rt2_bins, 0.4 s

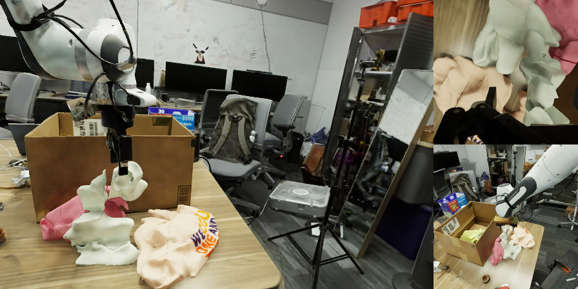R 564 50 206, -1 0 -100, 73 68 -1, 83. Camera 15 -262 465, 95 11 -28, 14 -99 10

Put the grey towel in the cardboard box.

0 128 128 93 128 128 128 0
